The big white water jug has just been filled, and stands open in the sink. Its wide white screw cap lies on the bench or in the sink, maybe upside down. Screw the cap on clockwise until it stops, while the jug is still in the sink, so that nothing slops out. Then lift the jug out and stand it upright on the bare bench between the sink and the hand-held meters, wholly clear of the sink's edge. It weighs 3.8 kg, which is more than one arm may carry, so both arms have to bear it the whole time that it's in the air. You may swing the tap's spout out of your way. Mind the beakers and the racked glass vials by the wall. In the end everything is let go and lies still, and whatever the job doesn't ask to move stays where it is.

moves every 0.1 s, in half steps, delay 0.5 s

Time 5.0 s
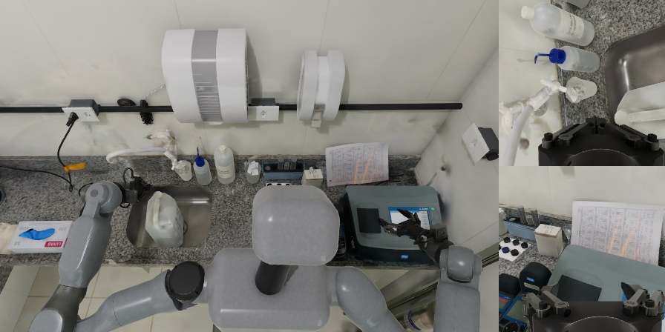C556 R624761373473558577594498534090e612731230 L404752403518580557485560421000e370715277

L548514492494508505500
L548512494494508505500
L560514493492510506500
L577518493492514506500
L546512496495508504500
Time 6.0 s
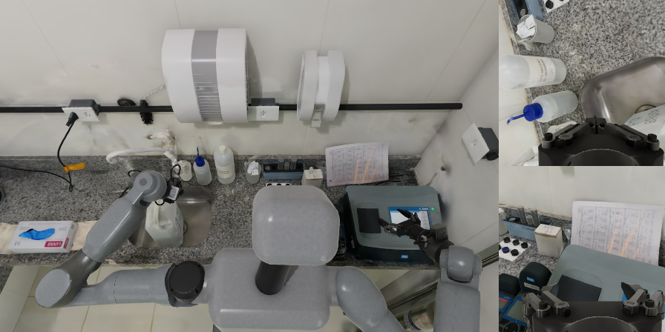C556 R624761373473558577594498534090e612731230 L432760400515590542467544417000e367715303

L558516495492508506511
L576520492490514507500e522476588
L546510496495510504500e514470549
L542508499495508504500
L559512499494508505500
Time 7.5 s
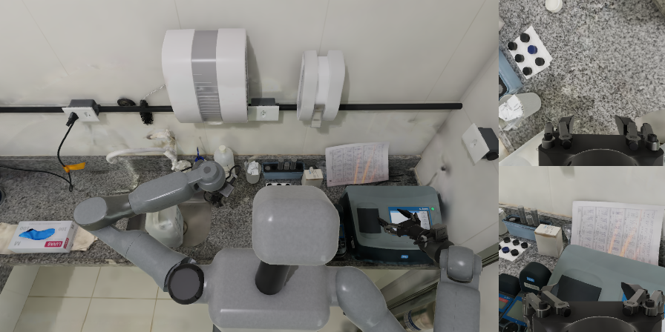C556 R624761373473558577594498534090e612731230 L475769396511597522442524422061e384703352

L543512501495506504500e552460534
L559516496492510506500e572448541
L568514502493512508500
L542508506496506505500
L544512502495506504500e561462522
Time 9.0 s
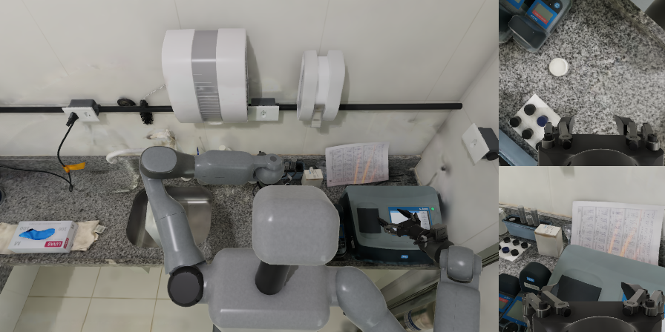C556 R624761373473558577594498534090e612731230 L516780392501600501423502437061e430681379

L542532504500508500500
L543532501500508500500
L524520502
L518516501500504500500
L520518503
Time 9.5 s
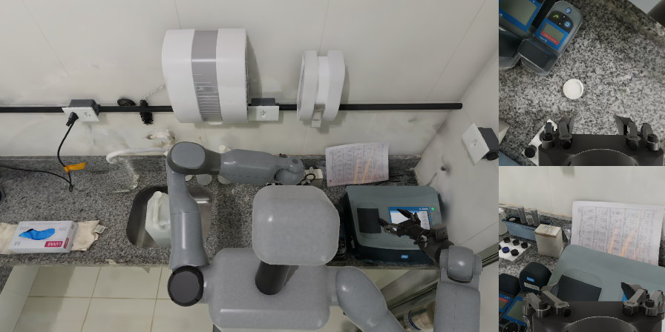C556 R624761373473558577594498534090e612731230 L529787392500600500418500443061e447682383

L520520500500504500500
L516516501e512526509
L513512501e508528507
L515510497499502498500
L514508499
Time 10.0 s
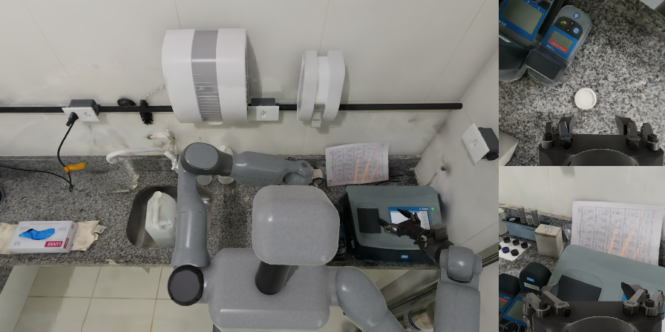C556 R624761373473558577594498534090e612731230 L537792392500600500415499447061e455686385

L514510499500504500500
L513510501
L509506498
L504500499
hold
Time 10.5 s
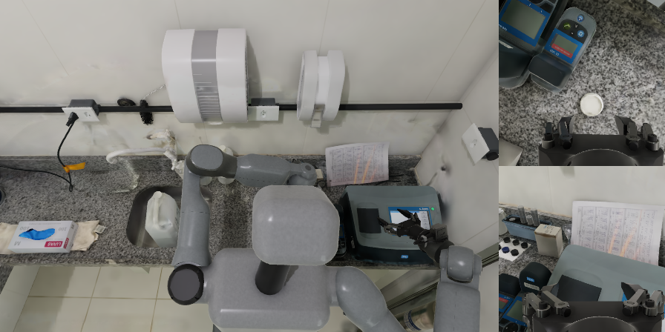C556 R624761373473558577594498534090e612731230 L540795392500600500414500448061e458690386

hold
hold
L497528500
L496550501
L492556496
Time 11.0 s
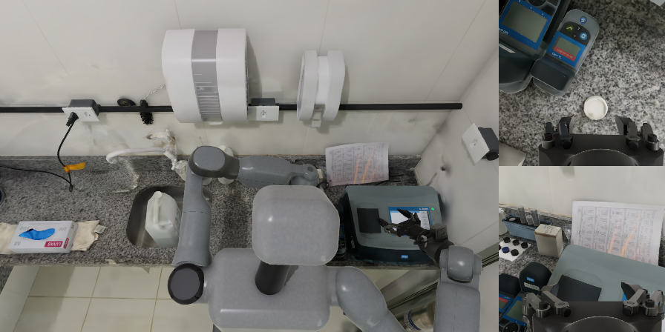C556 R624761373473558577594498534090e612731230 L542796392500600500413500450061e459694387

L495544496
L499528498
L497524500
L500522500
L500522500e495532504
L500518500e495532504
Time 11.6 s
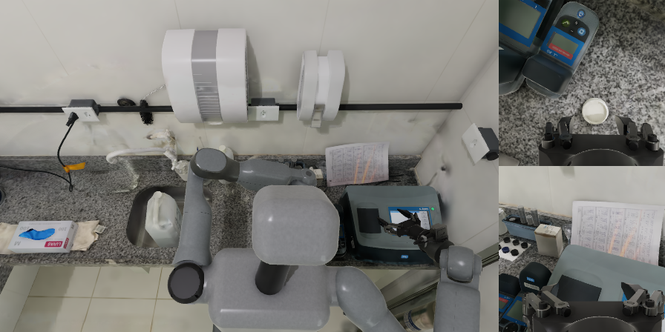C556 R624761373473558577594498534090e612731230 L541805392500600500414500450061e459699388

L500516497
L500514500
L500516500
L498514501
L498508501500500500460e496516501
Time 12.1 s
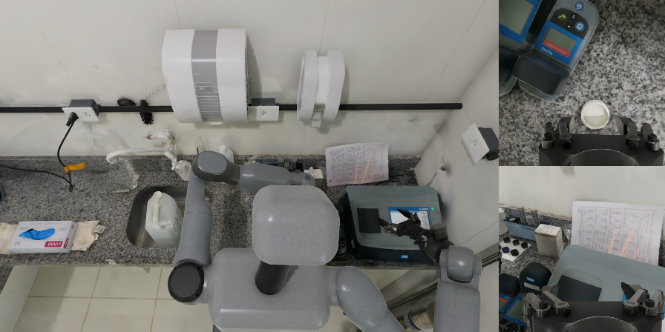C556 R624761373473558577594498534090e612731230 L541810392499600500413500450061e459704389

L500502500500500500460e496514501
L500500497500498500460
L500500500500500500460
L500500500500500500460
L500500500500500500460
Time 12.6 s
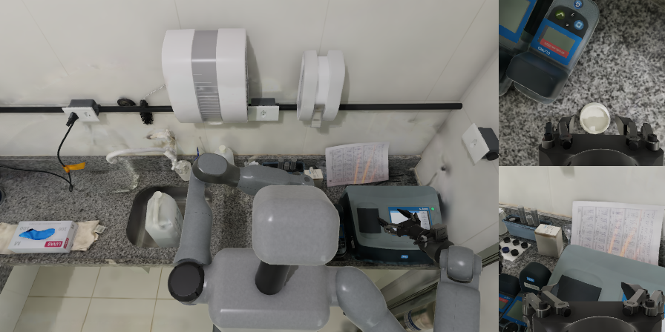C556 R624761373473558577594498534090e612731230 L541813392499600500413500450051e459707389

hold
hold
hold
hold
L500454500
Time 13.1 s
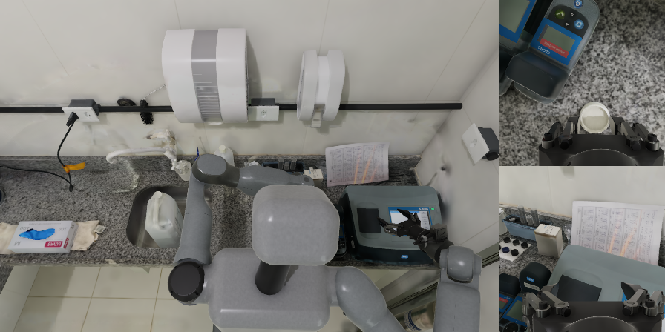C556 R624761373473558577594498534090e612731230 L541813392499600500414500450043e457706389

L499410498
L485390506502492499490
L463404507502486499490
L432422508502476499490
L415432506502468499490e418426476
L416448504500468500490e427424472
L427458509504474502490
L438468506501478502490
L438470503500474500490
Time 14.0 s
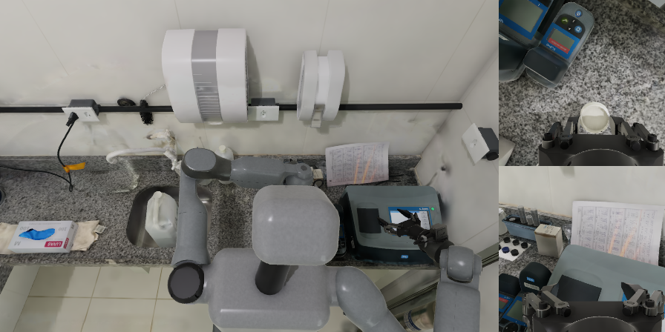C556 R624761373473558577594498534090e612731230 L533792393500600500420500440043e449696387

L435470506500468500490e458424456
L457478502500478500490e483418460
L452480513505476504490
L448488506501468502490
L439486512502462503490
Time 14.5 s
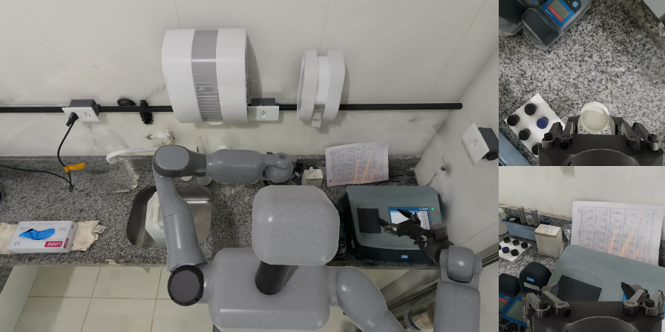C556 R624761373473558577594498534090e612731230 L515782394500600500438499422043e433682381

L443490510502460503490e513414441
L444492511502462503490e517424443
L444492511502464503490
L445492510501462502490
L448492506501462502490e513452453
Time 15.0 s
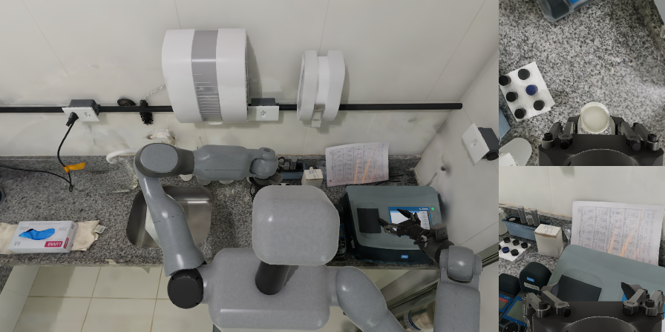C556 R624761373473558577594498534090e612731230 L503777394501600498462499407043e429665370

L444492509501462502490e520452453
L446492507501462502490
L446492507501460502490
L448492506501462502490e520466463
L447492509501462502490e527466463
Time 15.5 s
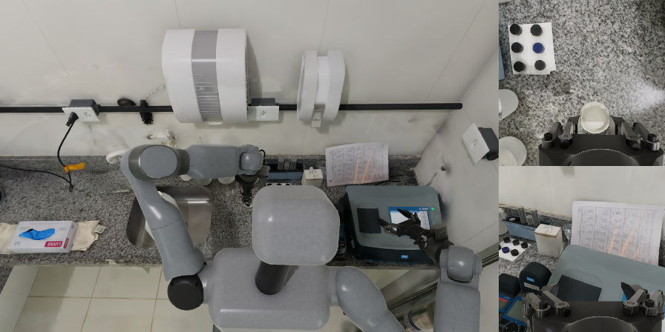C556 R624761373473558577594498534090e612731230 L491776396501600499496499400043e431650358

L447492509501462502490
L446492507501462502490
L448492506501462502490e526476471
L448492506501462502490e534476472
L446492507501462502490
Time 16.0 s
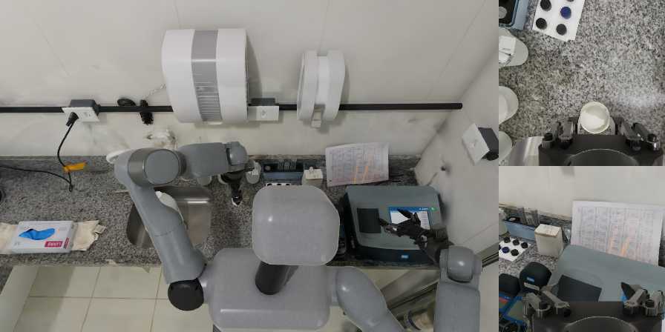C556 R624761373473558577594498534090e612731230 L479774397501600499530499405043e435642349

L446492507501460502490
L448492506500460500490e524486482
L452492508501466502490e531486485
L457492509501470502490
L468492506501476502490
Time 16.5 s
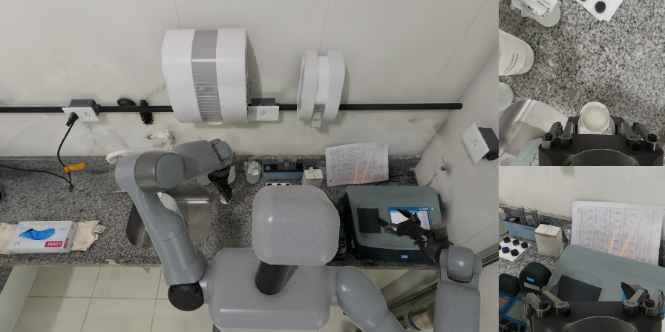C556 R624761373473558577594498534090e612731230 L467772399501600500561499421043e439637343

L479494505501486502490
L484496505501490502490
L484496505500488500490
L481494504500486500490
L482494506501488502490
